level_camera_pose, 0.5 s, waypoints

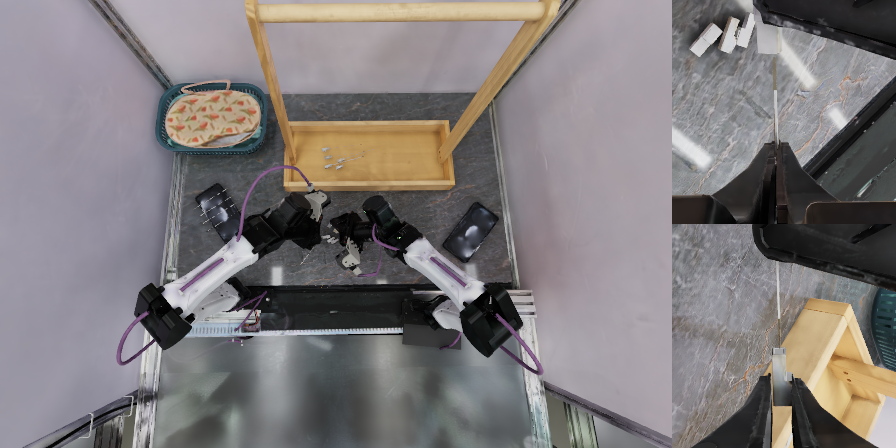R -2 868 188, -84 54 2, -49 -78 38, 8. L -48 867 146, 57 80 18, 74 -40 -54, 0. Camera 1004, 0 98 21, 100 0 0
R499717297416554502451422538008 L488717287557580518574460446000

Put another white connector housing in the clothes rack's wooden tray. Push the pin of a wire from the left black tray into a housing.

R498717296416554501451422537000 L489717289557580518574460446000
